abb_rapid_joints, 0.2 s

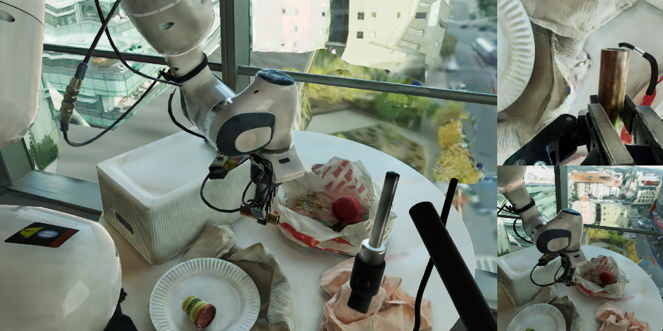R joints 27 33 -22 -124 39 156 53, 565 35 135, 9 10 -99, 98 15 10, 27. Camera -61 -297 714, 73 43 -53, 51 -86 0
MoveAbsJ [27.0,32.7,-22.0,-124.4,39.3,155.9,53.4], vmax, fine, tool0;
g_MoveTo 26.6;

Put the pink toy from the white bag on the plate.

MoveAbsJ [30.8,20.9,-21.9,-142.2,43.4,162.2,54.5], vmax, fine, tool0;
g_MoveTo 0.0;
